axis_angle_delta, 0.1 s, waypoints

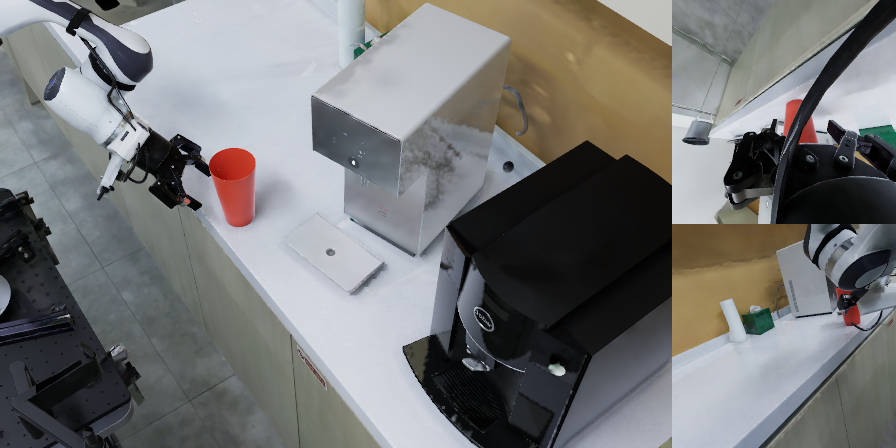R 464 -126 67, 52 -51 -69, 70 71 1, 84. Camera 79 -1126 1193, 37 53 -76, 82 -57 0

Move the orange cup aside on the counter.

position: 0.8 -0.6 0.2; rotation: -0.87 -0.48 -0.07 2.4; gripper: 8.4
